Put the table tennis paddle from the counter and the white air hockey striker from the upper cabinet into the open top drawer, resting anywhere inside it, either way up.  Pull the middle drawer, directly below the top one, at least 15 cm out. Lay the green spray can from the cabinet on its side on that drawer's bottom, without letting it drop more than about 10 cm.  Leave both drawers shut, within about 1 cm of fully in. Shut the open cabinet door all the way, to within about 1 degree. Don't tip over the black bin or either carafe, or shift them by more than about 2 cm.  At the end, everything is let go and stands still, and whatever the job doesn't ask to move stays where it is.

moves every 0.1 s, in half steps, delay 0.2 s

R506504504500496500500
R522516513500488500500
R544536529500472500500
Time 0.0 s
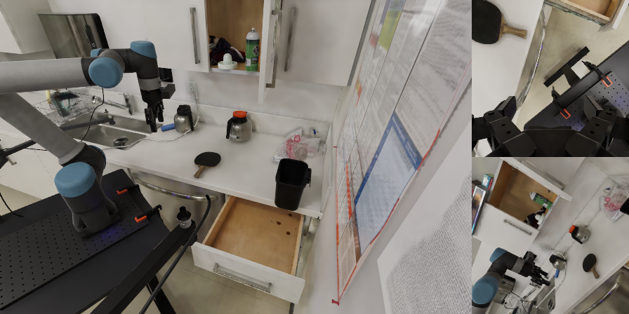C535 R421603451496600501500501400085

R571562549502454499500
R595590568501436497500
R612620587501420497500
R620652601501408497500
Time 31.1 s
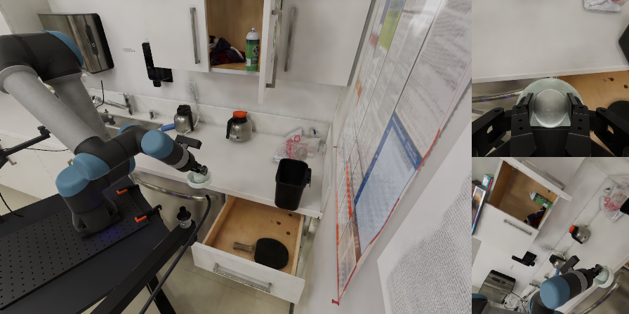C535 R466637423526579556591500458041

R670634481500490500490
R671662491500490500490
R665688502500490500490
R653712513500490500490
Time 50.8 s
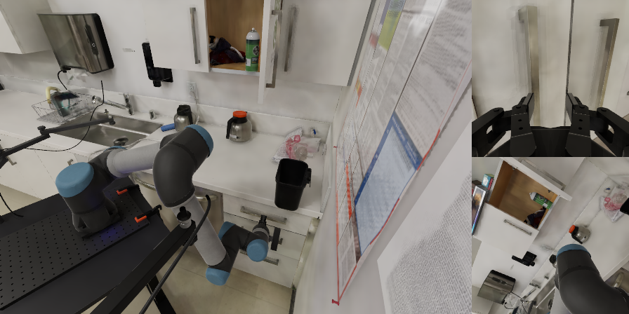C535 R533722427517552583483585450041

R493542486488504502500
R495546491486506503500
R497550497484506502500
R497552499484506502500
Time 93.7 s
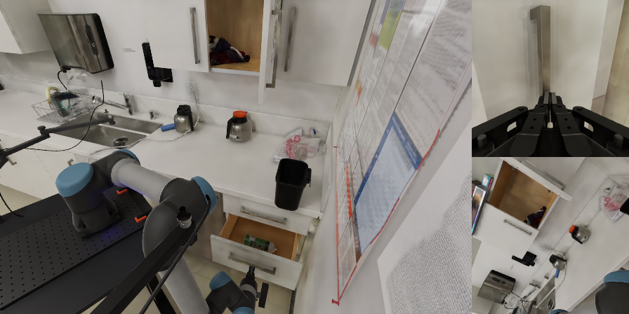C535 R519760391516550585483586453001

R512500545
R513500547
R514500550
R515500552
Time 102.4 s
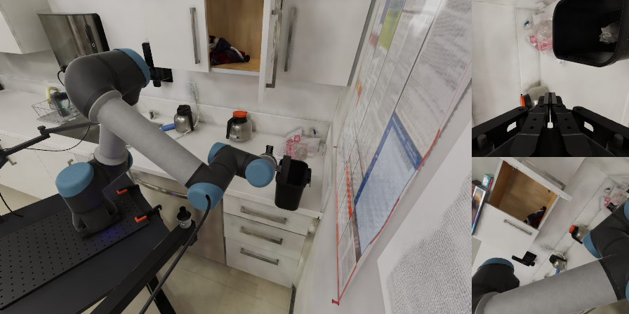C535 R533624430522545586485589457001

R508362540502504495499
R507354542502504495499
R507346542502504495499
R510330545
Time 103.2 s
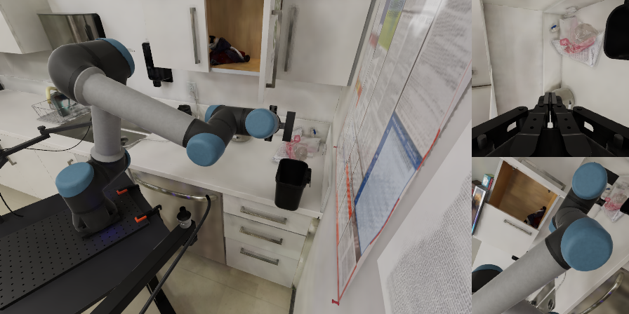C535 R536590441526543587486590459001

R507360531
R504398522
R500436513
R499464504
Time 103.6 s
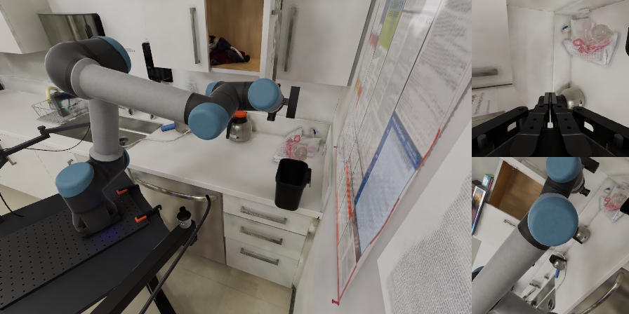C535 R537573445526543587487591460001

R498478501
R497486499
R497494499
hold
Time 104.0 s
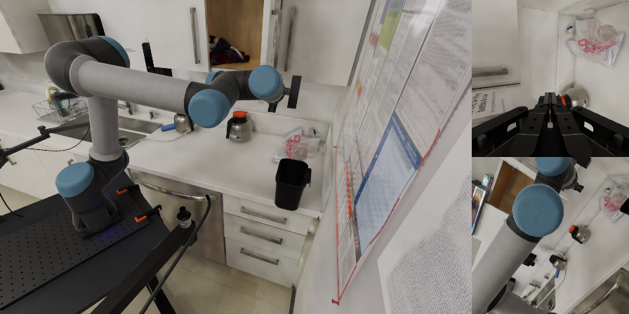C535 R537567446526542587487591460001

R499504498
R499506498
R501506497
R501506497
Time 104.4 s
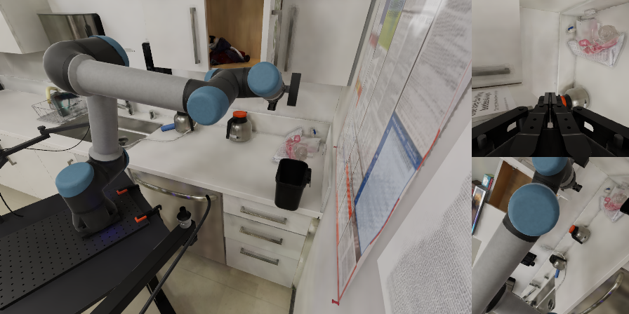C535 R537566446526543587487590459001

R501506497
R502506499
R500504500
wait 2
R489502504
R479502506
R467500508
R459498511
R453496513499502498499
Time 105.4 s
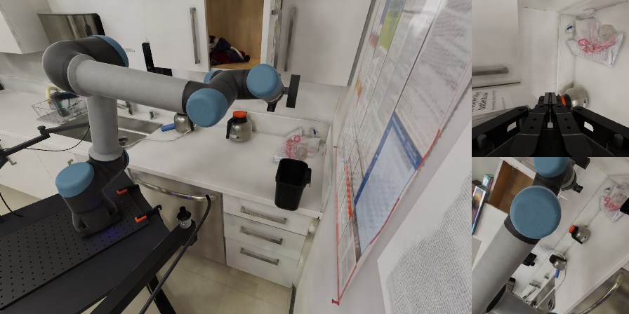C535 R536567446526543587487590459001

R452494513
R450494514
R450494514
R461494510
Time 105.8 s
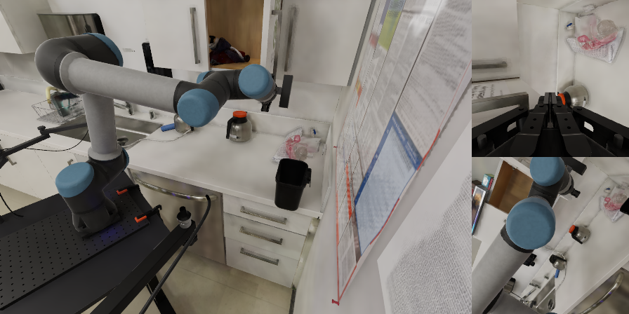C535 R531568448527543586487590459001

R462494512500502500499
R460494512
R457494516
R453494517500504500499
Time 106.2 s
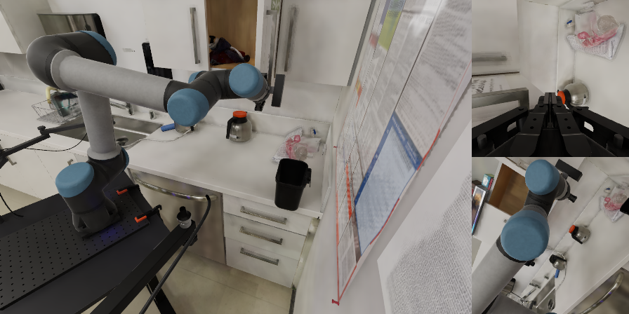C535 R526568449527543586487590459001

R451494518
R452496520
R450496520500504500499
R450496520
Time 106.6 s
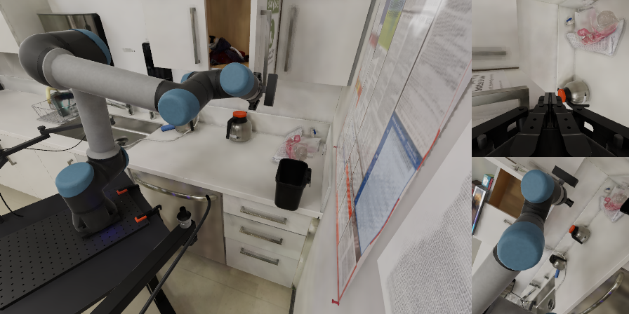C535 R521568450528543586486590460001

R461496516
R462494518
R462494518499502498499
R459494521
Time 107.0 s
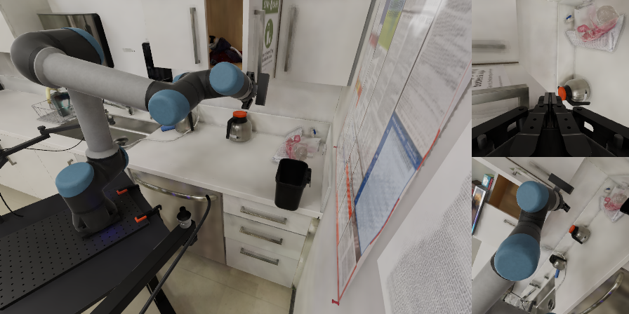C535 R516568452530543585485590460001

R456496525499504498499
R454496525
R454496525
R454496525502504499499
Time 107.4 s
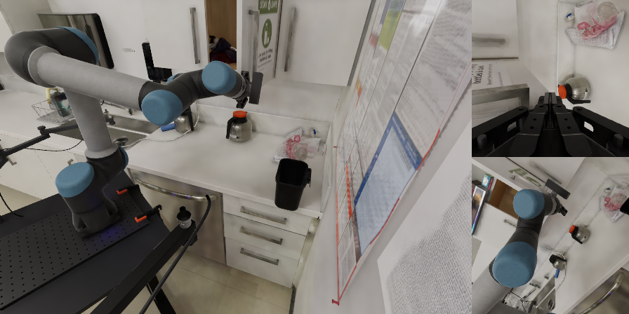C535 R511568454531543585485590460001

R454496525
R463496522
R464494524
R465494526500502500499
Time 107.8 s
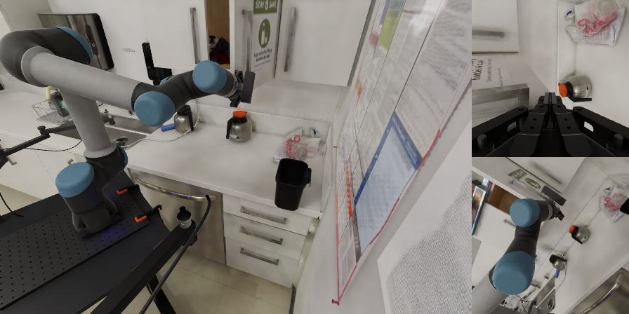C535 R506568457532542585485591460001

R463494528
R460496529500504500499
R458496532
R458496532
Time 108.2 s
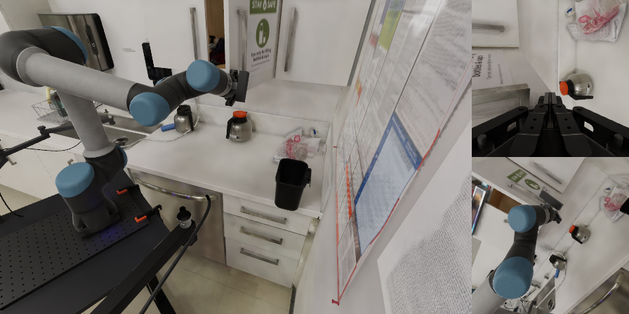C535 R502567460533542585484591461001

R457496533500504500499
R457496533
R466496525
R467496527
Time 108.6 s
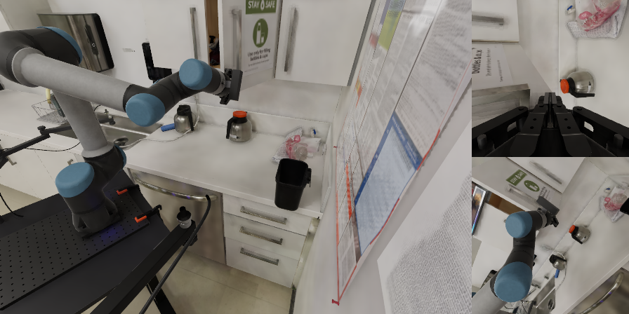C535 R498567463534542584484591461001

R468496529499502498499
R467496531
R464496534499504498499
R464496536
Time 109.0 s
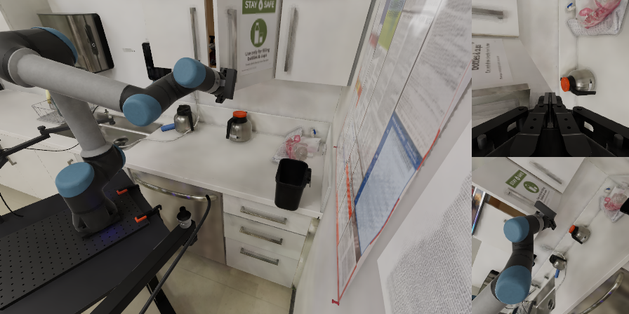C535 R494567466535542584483591461001

R462496537
R463496539500504500499
R463496539
R470496530
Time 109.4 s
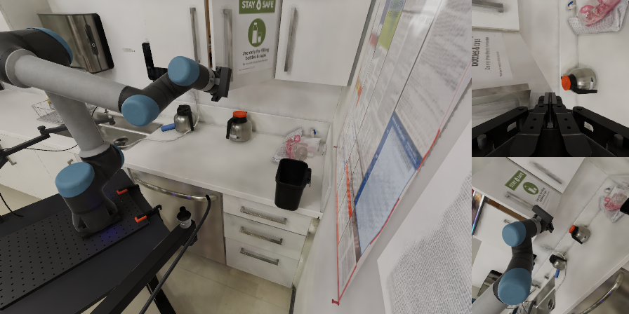C535 R490567470536542583483591461001

R471496532
R474496533500504500499
R471496536
R469496539
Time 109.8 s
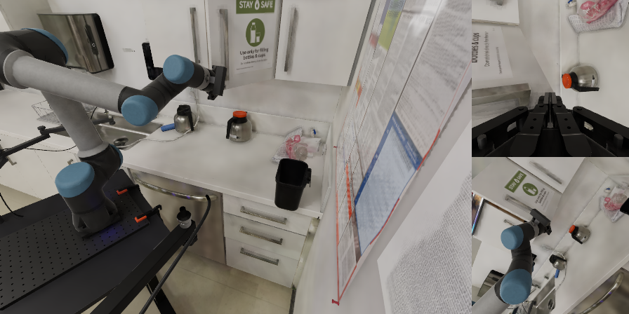C535 R486567474537542582482591461001

R468496541
R468496541500504500499
R469496543
R469496543
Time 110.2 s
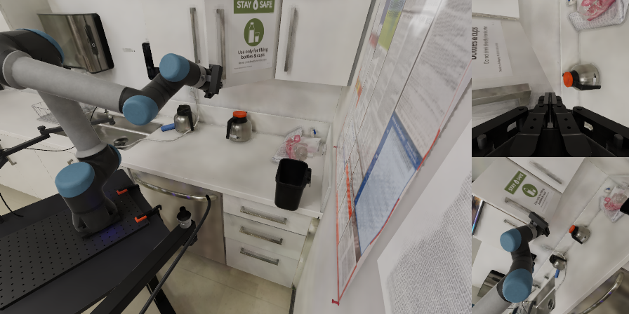C535 R483567478538543582482590461001

R475496532
R476496534
R477496536502502499499
R476496540
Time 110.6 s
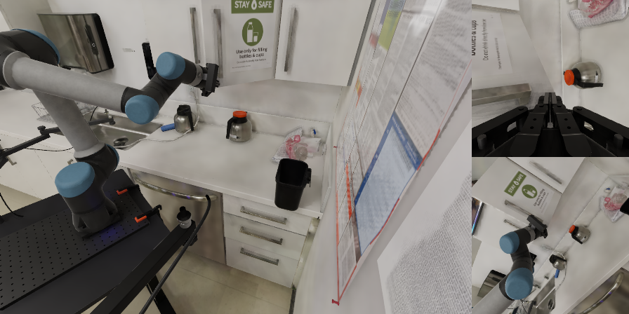C535 R480567483539543581481590462001

R475496543500504500499
R476498545
R476498545
R476500547500504500499
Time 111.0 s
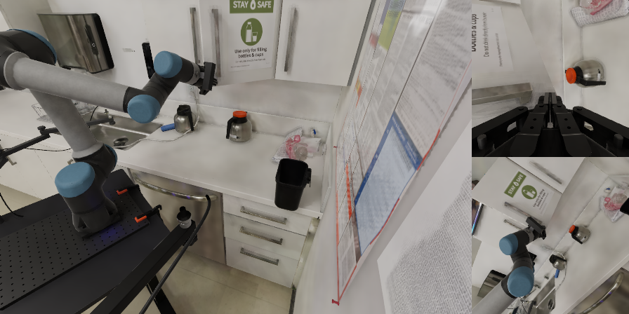C535 R477567487540542581481591462001

R476500547
R481500537
R484500538
R486500539500504500499
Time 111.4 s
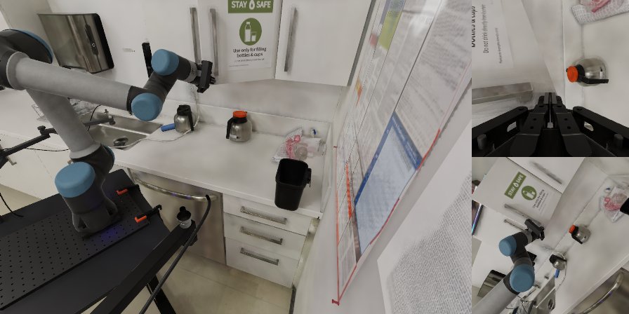C535 R475567492542543580481590462001

R485500541
R485498546
R485496548
R486496550502504499499
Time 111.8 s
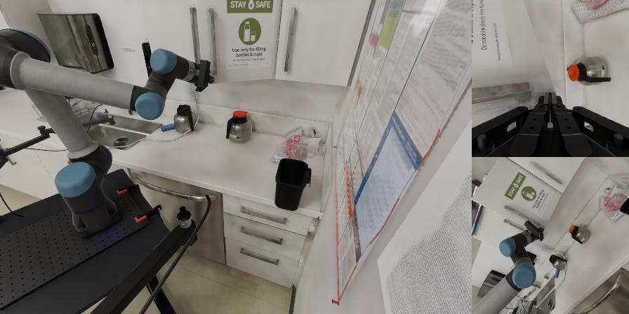C535 R473568497543543580480590462001

R486494550
R486494550
R488494538
R491494539500502500499
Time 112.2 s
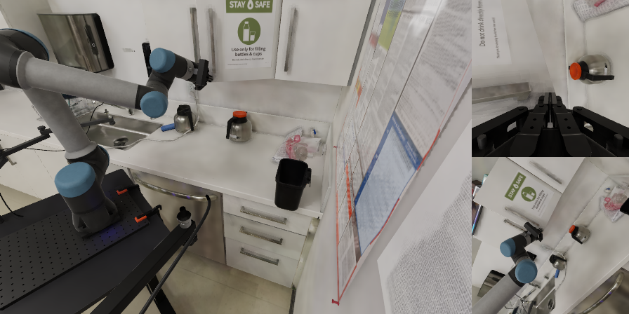C535 R471568502544543579479590463001

R492494541
R493494545500504500499
R492494548
R492494550
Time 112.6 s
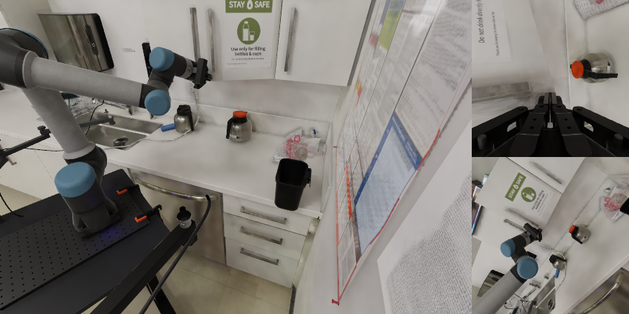C535 R470568507545543579479590463001

R493494551
R493494551500504500499
R493494551
R493494541
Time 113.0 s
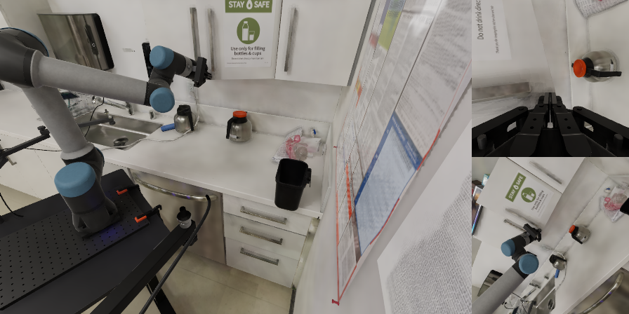C535 R469568512546543578478590463001

R496494542
R499494543502502499499
R500494547
R501494549501504497499
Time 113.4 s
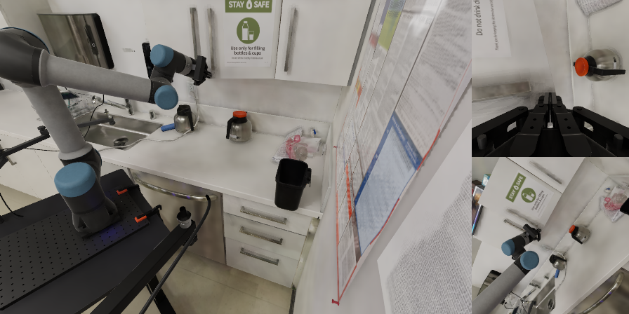C535 R468568518547543577477590463001

R501494551
R499494551
R500494553500504500499
R500494553
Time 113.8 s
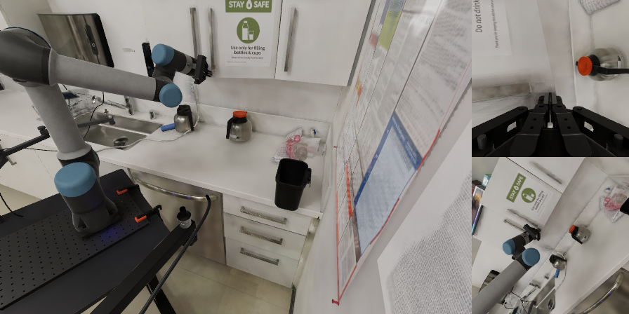C535 R469568523548543577477590464001

R500494542
R502494540
R503494537502502499499
R503494537
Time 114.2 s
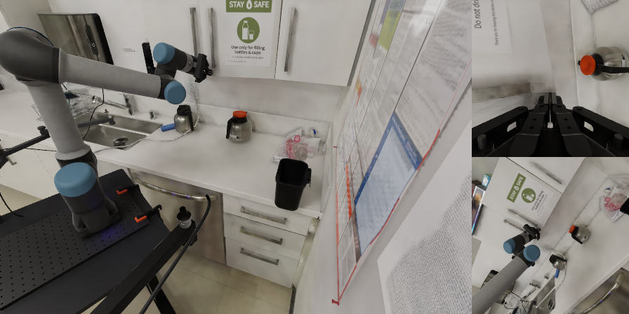C535 R469568528549543576477590464001

R502494535
R501494533
R503494531500502500499
R502494529
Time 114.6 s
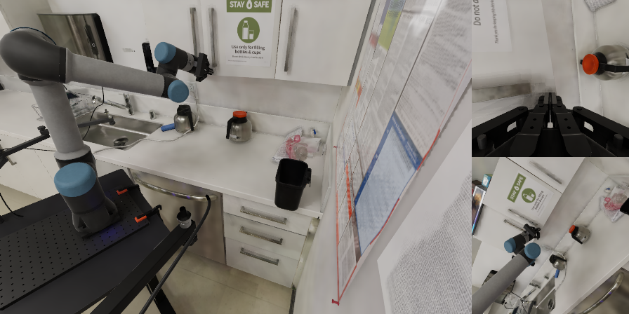C535 R469568532550543576476590464001

R503494526
R503494525
R504494522
R503494520
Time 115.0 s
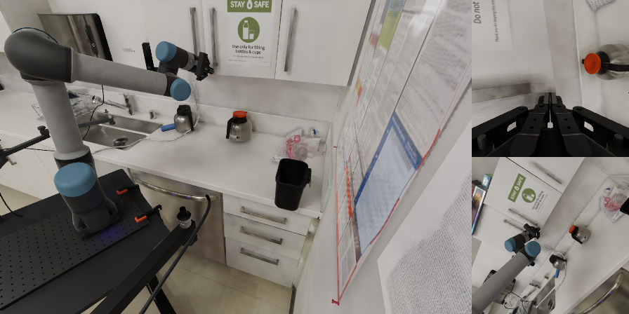C535 R469568535550543575476590464001

R502496518502502499499
R502496516
R502496516
R501494515
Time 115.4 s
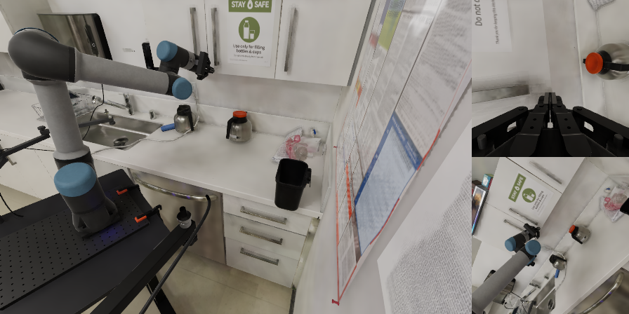C535 R470568538550543575476590464001

R501494515
R500494513
R500494513
R500494513
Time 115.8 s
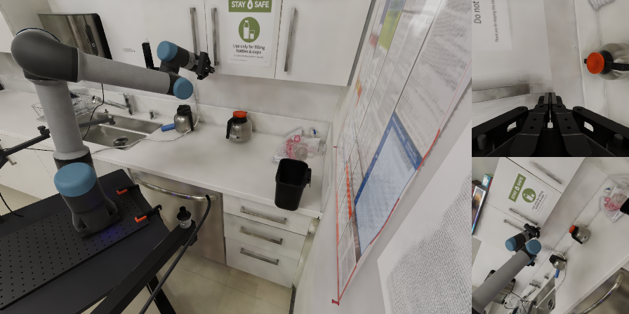C535 R470568539551542575476591465001

R500494513
R500494513
R500494513
R500496511
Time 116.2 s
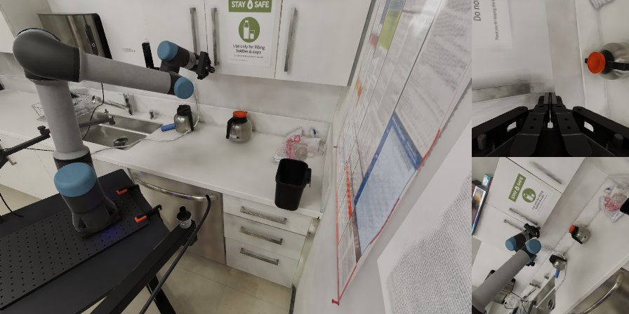C535 R470568540551542575476591465001

R502496510
R502496510
R502494510
R501494508
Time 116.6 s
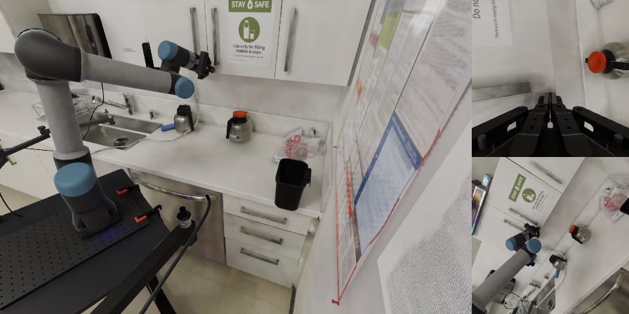C535 R470568541551542575476591465001

R500494506
R499494504
R499496504
R499496503
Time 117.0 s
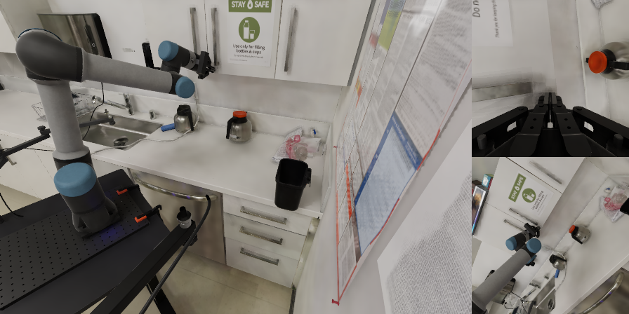C535 R471568542551542575476591465001

hold
hold
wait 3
R493484481498502501540
R486468462500502500540
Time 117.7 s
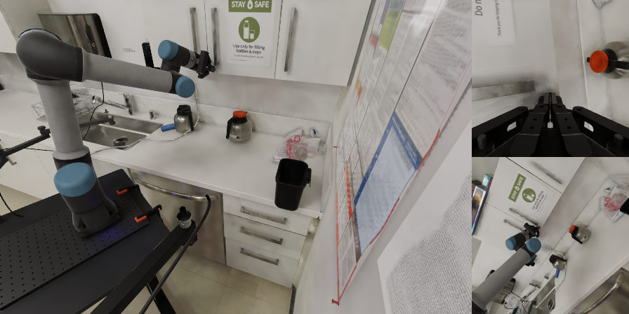C535 R470567542551542575476591465001

R478444438500502500540
R470426417500502500540
R465414402500500500540
R461406393500500500540
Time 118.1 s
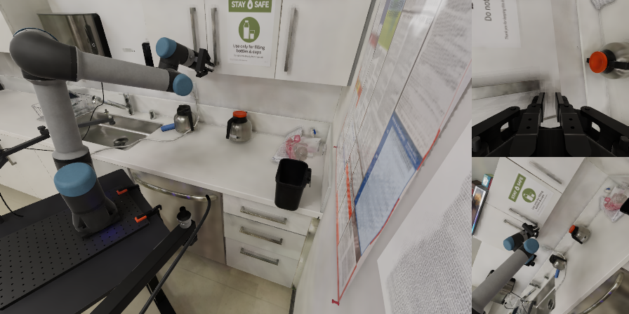C535 R469564539551542575476591465023

R458402390500500500540
R457400386500500500540
R466424412500500500532
R476448439500500500517
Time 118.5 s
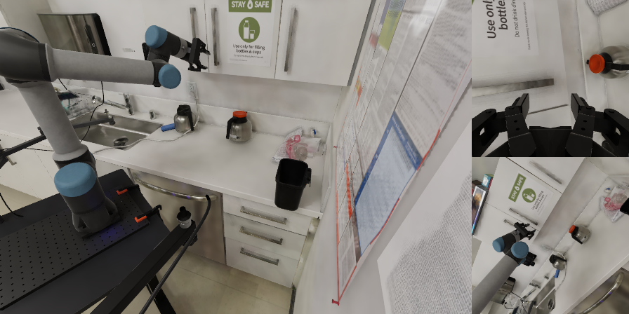C535 R465553527552542575476591465060

R485472465500500500505
R491486482
R495496491
hold
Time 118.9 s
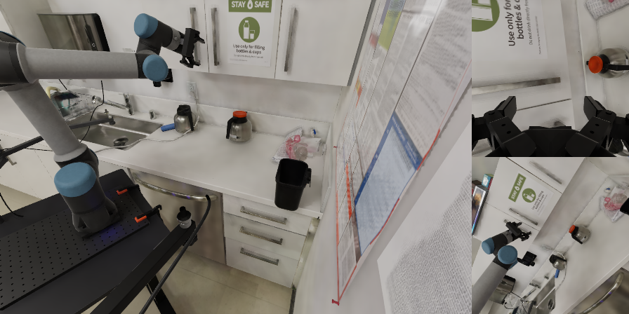C535 R462545518552542575475591466085

R501506504
R502506506
R505506507
R505504507
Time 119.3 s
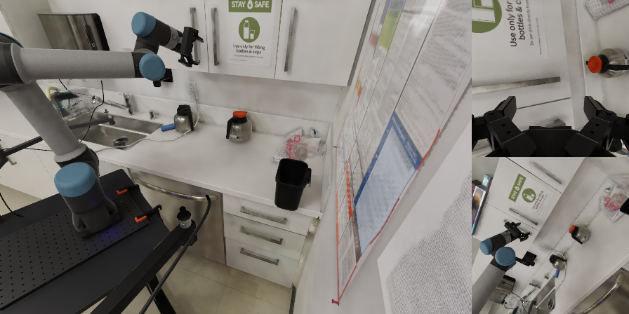C535 R461544517552542575475591466085

R504504505
R501502504
hold
hold
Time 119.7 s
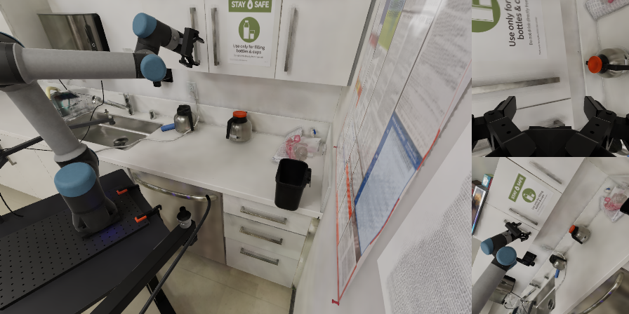C535 R461545517551542575476591465085

hold
R499496498
hold
hold
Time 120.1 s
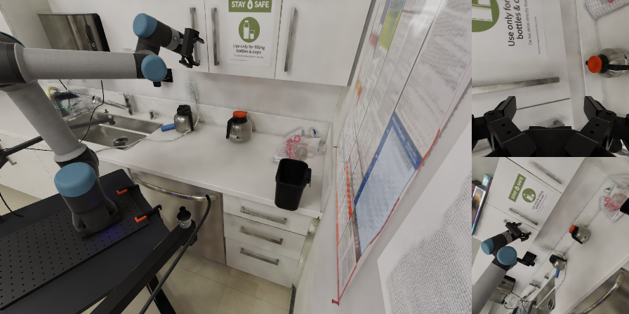C535 R461545518551542574475591465085

hold
hold
hold
hold
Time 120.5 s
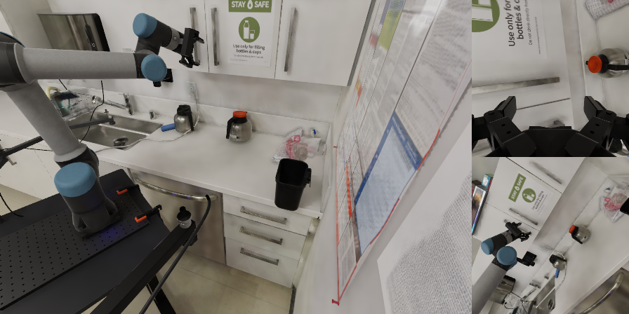C535 R461545518552542574475591465085

hold
hold
hold
hold
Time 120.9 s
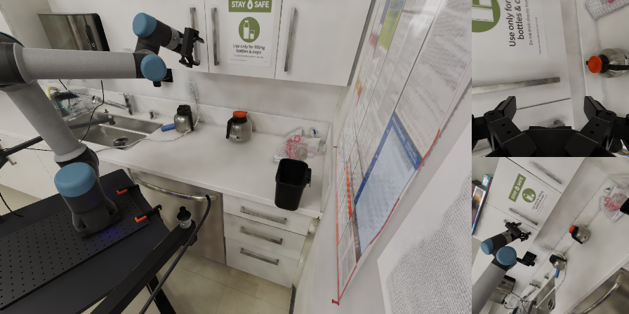C535 R461544517552542575475591466085

done
